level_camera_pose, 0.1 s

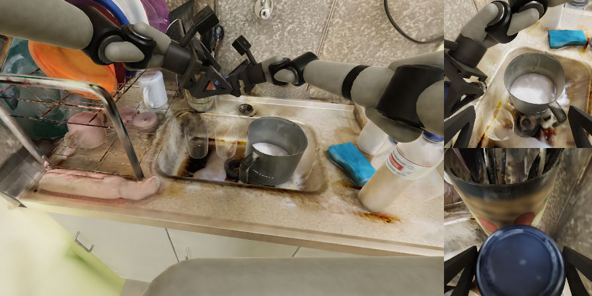R 20 350 639, -81 45 39, 44 0 90, 82. L 1 244 459, 82 51 25, 26 5 -96, 89. Base. Camera 462, 1 72 70, 100 -1 0
R505588410419545539544500590082 L500561365582551525526505404089 B500500500

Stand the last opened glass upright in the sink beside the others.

R506586409419544539543500590068 L500561365582551525526505404090
